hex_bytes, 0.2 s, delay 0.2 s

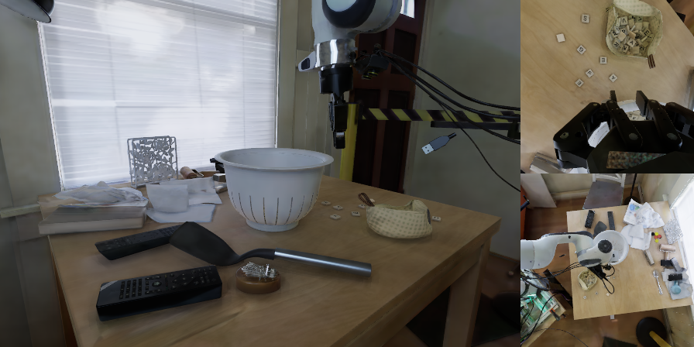R 184 89 707, 10 99 -4, -13 -2 -99, 36. Camera 275, 0 23 97, 100 -1 0

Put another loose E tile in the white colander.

8397B19677FC83D840954
